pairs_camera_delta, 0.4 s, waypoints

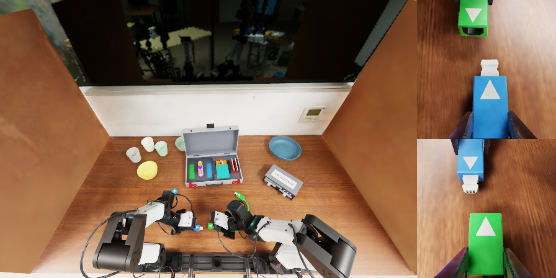R 36 419 770, -69 41 59, 13 -73 67, 24. L -80 426 777, 71 55 44, -11 71 -70, 24. Camera 878, -2 -68 -74

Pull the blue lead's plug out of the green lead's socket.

R: position x=+9 y=+4 z=-4 rotation rx=+0.0 ry=-2.1 rz=-0.6 grip=-24 | L: position x=-3 y=-13 z=+3 rotation rx=+2.0 ry=+0.8 rz=+0.0 grip=-24
